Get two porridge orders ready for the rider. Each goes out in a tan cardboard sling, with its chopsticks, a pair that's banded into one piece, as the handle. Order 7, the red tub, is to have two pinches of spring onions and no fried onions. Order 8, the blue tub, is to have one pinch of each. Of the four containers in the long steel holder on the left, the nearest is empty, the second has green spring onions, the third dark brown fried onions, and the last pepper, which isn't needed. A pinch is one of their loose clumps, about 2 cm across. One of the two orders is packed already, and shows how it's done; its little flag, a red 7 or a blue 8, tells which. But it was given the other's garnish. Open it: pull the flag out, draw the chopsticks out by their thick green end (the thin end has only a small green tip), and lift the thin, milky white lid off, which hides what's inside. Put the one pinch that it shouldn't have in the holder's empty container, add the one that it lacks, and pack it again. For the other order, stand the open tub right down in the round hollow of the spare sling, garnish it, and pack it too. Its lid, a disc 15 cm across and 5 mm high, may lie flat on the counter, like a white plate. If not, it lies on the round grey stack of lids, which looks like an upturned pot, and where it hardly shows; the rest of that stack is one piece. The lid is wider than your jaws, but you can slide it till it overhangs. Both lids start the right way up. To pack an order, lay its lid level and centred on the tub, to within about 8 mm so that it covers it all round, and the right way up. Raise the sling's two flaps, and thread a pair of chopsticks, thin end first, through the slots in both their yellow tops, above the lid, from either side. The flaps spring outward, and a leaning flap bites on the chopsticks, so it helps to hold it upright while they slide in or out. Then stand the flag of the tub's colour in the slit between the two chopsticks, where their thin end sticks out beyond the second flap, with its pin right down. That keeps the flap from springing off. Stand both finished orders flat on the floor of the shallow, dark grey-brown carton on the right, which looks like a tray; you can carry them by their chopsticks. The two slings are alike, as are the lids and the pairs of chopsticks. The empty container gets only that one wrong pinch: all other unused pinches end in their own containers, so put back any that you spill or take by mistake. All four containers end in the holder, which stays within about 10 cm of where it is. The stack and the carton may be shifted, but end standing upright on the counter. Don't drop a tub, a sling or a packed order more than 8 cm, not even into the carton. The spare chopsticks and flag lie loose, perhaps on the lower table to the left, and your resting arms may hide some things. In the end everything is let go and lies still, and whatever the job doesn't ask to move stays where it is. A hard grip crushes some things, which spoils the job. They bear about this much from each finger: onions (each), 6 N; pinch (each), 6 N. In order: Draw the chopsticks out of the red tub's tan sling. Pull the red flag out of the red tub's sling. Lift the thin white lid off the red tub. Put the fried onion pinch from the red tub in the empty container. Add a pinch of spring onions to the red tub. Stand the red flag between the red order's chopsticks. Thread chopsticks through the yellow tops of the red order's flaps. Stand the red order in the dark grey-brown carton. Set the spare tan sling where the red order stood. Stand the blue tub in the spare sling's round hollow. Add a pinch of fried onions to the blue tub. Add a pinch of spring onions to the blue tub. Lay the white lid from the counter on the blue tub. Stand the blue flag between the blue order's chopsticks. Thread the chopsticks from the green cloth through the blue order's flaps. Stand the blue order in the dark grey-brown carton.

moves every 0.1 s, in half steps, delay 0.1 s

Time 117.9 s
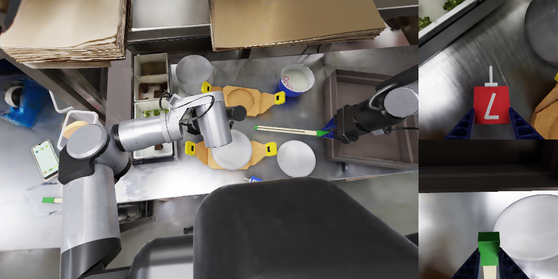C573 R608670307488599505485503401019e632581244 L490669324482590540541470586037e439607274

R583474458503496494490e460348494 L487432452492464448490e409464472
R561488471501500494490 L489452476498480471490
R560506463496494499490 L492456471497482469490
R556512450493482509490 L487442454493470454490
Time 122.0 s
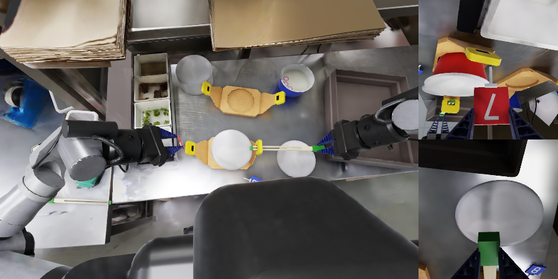C573 R596672296473596500500500400020e633574240 L478656296558577527458500591037e394610225

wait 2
R480500499 L498518500
R462500498 L496534501
R448498498 L508532499
R448498498500500500490 L522518499
R448498498 L535494499
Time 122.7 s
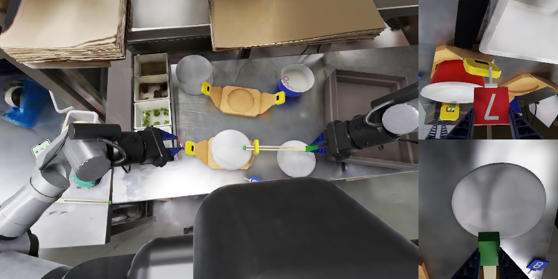C573 R589672295474596500499500400020e633576241 L478661297558577527458500591037e394612225

R448498498 L539478498
R448500496500500500490 L539474498
R448500498 L539478498
R448498498502500502490 L525488498
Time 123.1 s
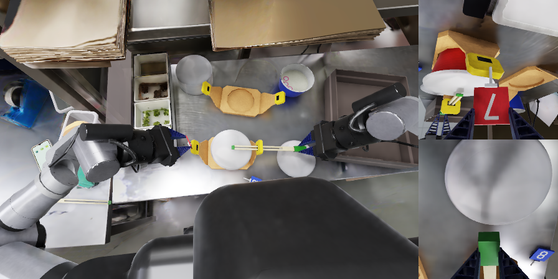C573 R579672295474597501498500400020e634582242 L485657296558577527457500590037e396613230

R448498498 L508496499
R450500496500500500490
R454500497
R472498498
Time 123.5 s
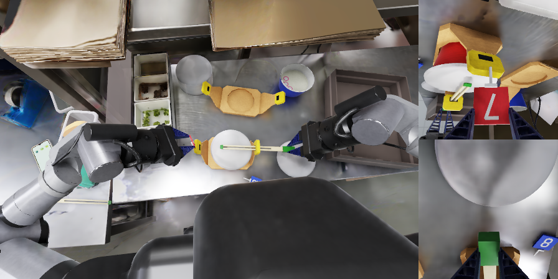C573 R569672295474596501497500400020e633588245 L487656296559576527458500591037e397614232

R490500499
hold
hold
hold
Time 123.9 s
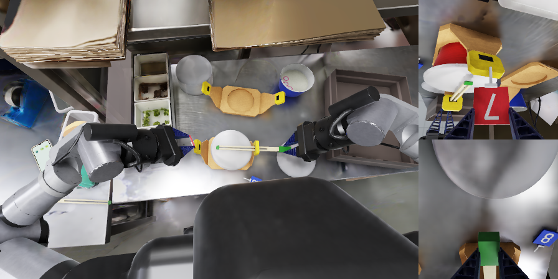C573 R567672295474596501497500400020e633590247 L487656296558577527458500591037e397614232

R494500499 L512498500
R490500500 L520494499
R486498500 L526490500
R486500500 L526492500
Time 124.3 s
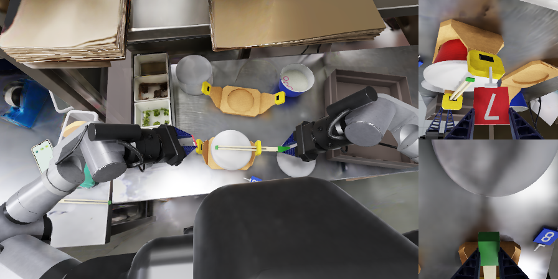C573 R566672295474596501497500400020e633591247 L490656297558577527458500591037e398614234

R486500502 L526492500
R486500502 L525494498
R486498502 L525494498
R488498500 L527494498
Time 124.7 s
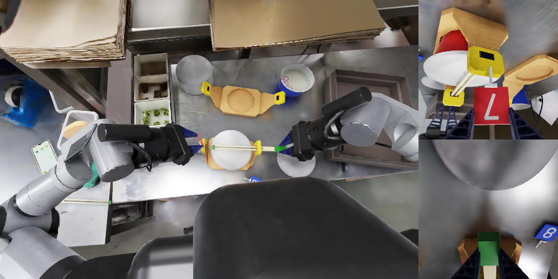C573 R563672295474596501497500400020e632593249 L495654297558577527458500591037e400616238

R492498501 L516496498
L506498499
hold
hold
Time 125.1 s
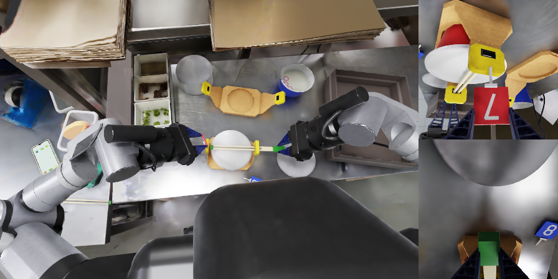C573 R562672295474596501497500400020e632594250 L497654296558577527458500591037e401617240

hold
R494500501
R490500500
R490500499
R490500500
R488500500
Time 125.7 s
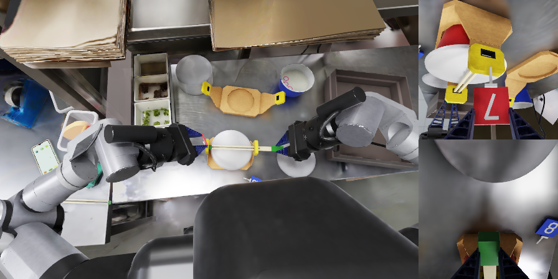C573 R560672295474596501497500400020e631595251 L497654296558577527458500591037e401617240

R492500501
R490500500
R488500500
R490500499
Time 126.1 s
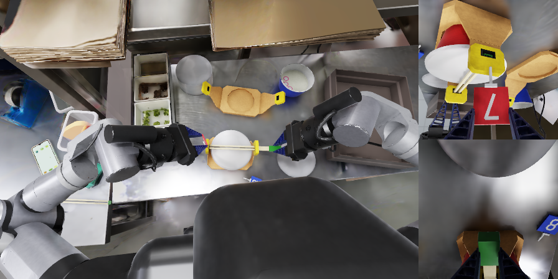C573 R558672295474596501497500400020e630597252 L497654296558577527458500591037e401617240

hold
hold
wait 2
R488500500
R476500500
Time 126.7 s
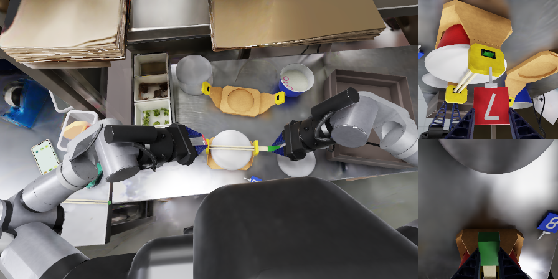C573 R557672295474596501497500400020e630598253 L497654296558577527458500591037e401617240

R470500499
R472500500
R471500502
R469500501
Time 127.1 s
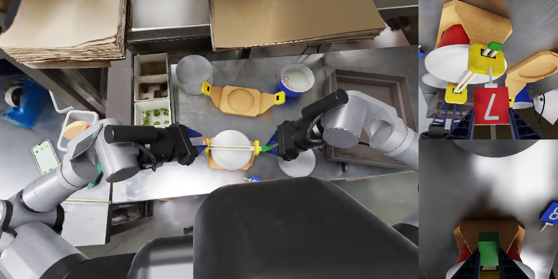C573 R551672295474596501497500400020e628601256 L497654296558577527458500591037e401617240

R482500499 L490502500501514494490
R496500499 L480506501502528488490
L464510509500532484490
L460508510501536482490
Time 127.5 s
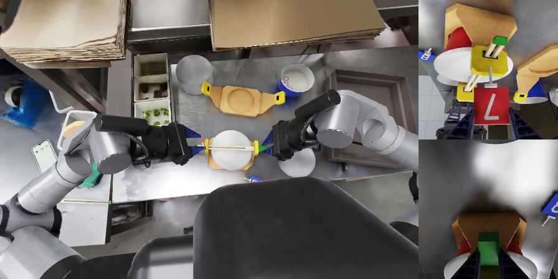C573 R548672295474596501497500400020e626603259 L495654295568572516477500597037e401617238

L466508511500528486490
L474506510500520488490
L487502506499512494490
L493500507
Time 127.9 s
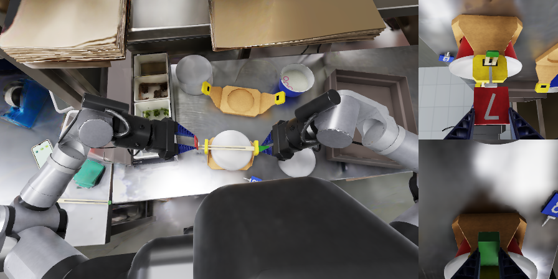C573 R548672295474596501497500400020e626603259 L489656296575566504494502600037e402620238

hold
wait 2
L500502500
L502506500
L502506498
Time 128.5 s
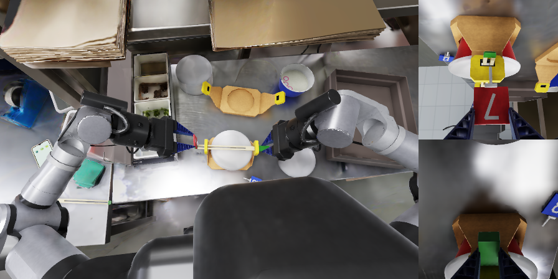C573 R548672295474596501497500400020e626603259 L490656296575566503494502600037e402620238

L500506498
L502506500
L502506500
L502506498
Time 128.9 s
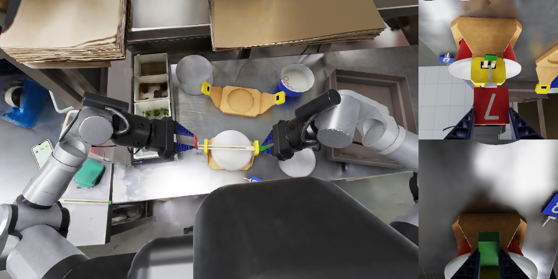C573 R548672295474596501497500400020e626603259 L490657296575566503494502600037e402621238

L500506500
L502508500
L502508500
L500508500
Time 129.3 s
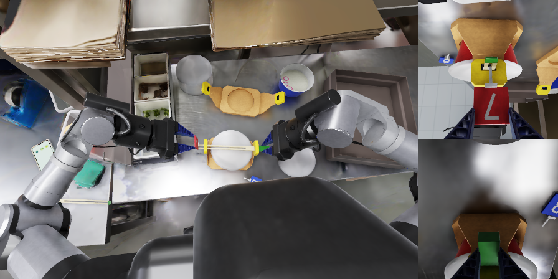C573 R548672295474596501497500400020e626603259 L490658296575566503494502600037e403621238

L500508500
L500508500
L500508500
L502508502
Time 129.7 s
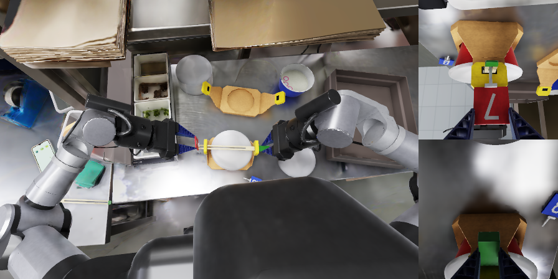C573 R548672295474596501497500400020e626603259 L490659296575566503494502600037e403622238

L502508502
L500504500
hold
hold
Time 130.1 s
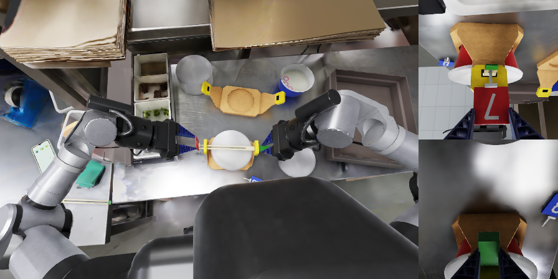C573 R548672295474596501497500400020e626603259 L491660296575566503494502600037e403622238

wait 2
L504508501500500512490
L508518501500500526490
L510516500503502523490
L507514497502502514490
L502510498499500508518
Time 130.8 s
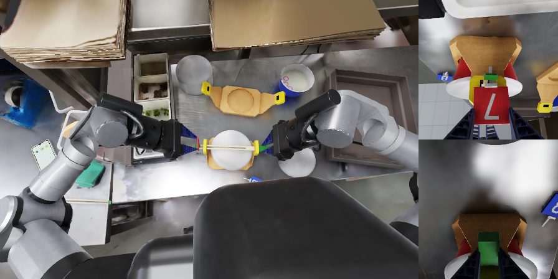C573 R548672295474596501497500400020e626603259 L491664296565576504493501600037e404620242

L502502498500502502518
R500500500500500498523 L502500498500500500513
R500498500500500498523
R498498500500500500519 L488482500
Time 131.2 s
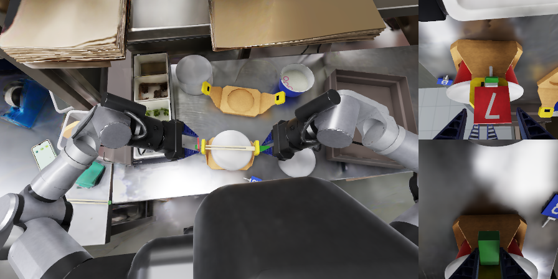C573 R548672295474597501497500400039e626603259 L492664296564577504493501600053e404618242

L474466500
R498478500 L466454499
R500456500 L464450495
R489444504501500490500 L467466463
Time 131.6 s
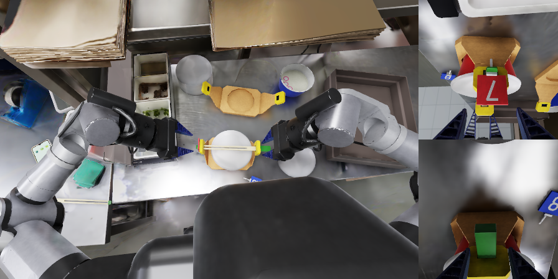C573 R548669295474597500497499400041e625602260 L487657295564577503493501600053e401615240

R479446503501500482500 L474484433
R449470502501496464500 L481500410
R431494504500498445500 L486504407
R415502501499496441500 L489508411
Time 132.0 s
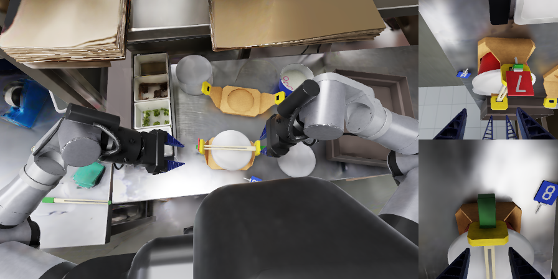C573 R542662295494600499495499400041e611601274 L481654282564577504493500600053e394609228

R420502504499496439500e288458591 L490506422e483476427
R429502503501498441500e300428555 L493504440e490484444
R440500509502500446500 L496502457
R456500510502500458500 L497500479
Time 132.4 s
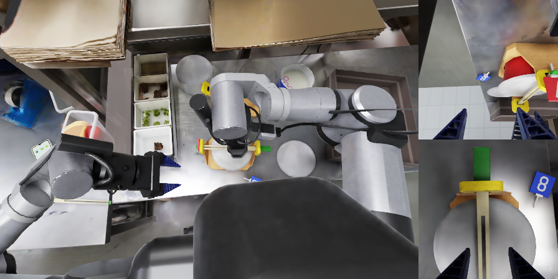C573 R524663294539592498498499400041e569594291 L479656267564577504493501600053e391604215

R468500509502502470500 L499500492
R487498508502502484500
R497498506
hold
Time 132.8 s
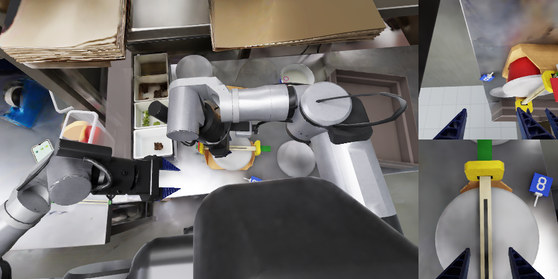C573 R520663295550586498497500400041e551589290 L479656266564577504493501600053e390603213

hold
hold
R502518502
R504536503
R506544501
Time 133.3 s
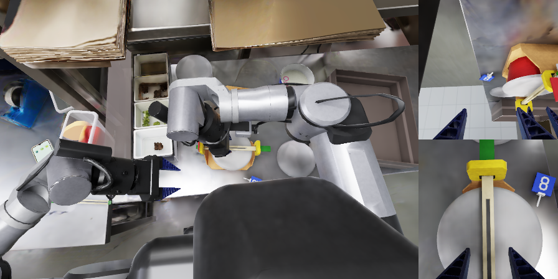C573 R520666296551586499497500400041e551589290 L479656266564577504493501600053e390603213

R506540501e496492499
R502534500500500500489e492480499
R505524507502500498489
R502512502500500500463
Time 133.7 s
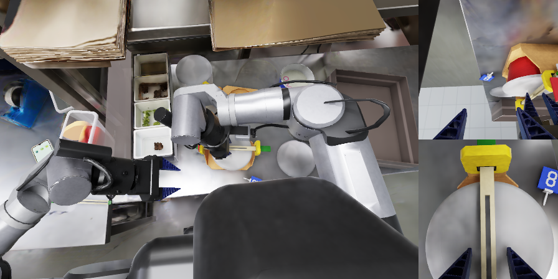C573 R521673296551586499497500400032e550589290 L479656266564577504493501600053e390603213

R500504500500500500469
R500502500500500500482e490470497
R500500500500500500486e488464496
R502500502500500500486
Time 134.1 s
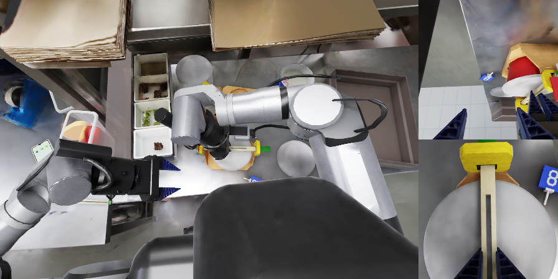C573 R521673296550586498497500400015e549587289 L479656266564577504493501600053e390603213

R502500502500500500486
hold
hold
hold
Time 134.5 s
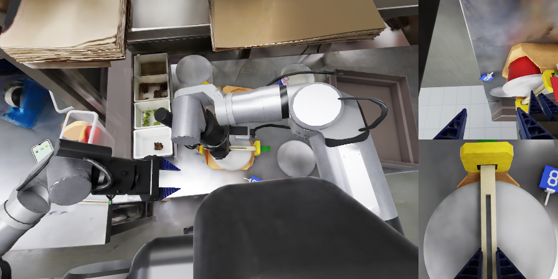C573 R521673296551586498497500400015e549586289 L479656266564577504493501600053e390603213

hold
hold
hold
hold
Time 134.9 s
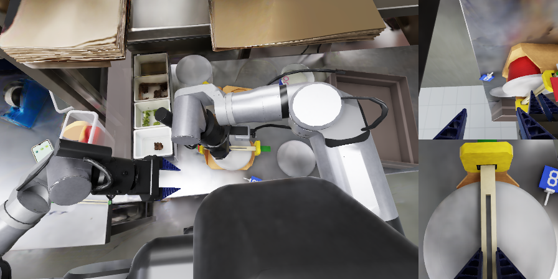C573 R521673296551586498497500400015e549585289 L479656266564577504493501600053e390603213

R500484500
R500468500
R524454502502496500490
R550450502502492500490e548440503
R585452501500488500490e579432502
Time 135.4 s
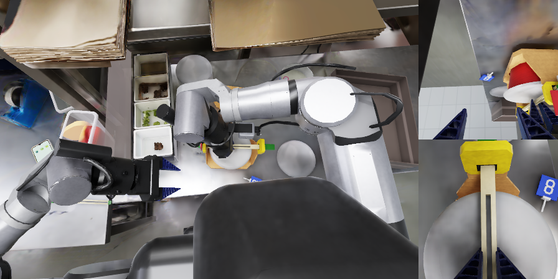C573 R525667296550586499498500400015e554581289 L479656266564577504493501600053e390603213

R605452502500486500490
R615456501500486500490
R613456503500486500490
R614460507500486500490
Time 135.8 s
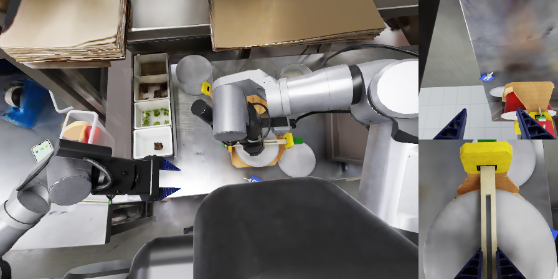C573 R549657297550587503508499400015e577569287 L479656266564577504493501600053e390603213

R616464511502486498490
R617470514502486498490
R617474518500488500490
R618478522500490500490
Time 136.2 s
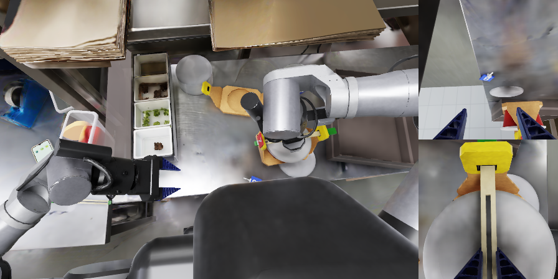C573 R570652299550586508517500402015e597564280 L479656266564577504493501600053e390603213

R618482524500490500490
R617484526500490500490
R617484528502492500490
R617486530502492500490
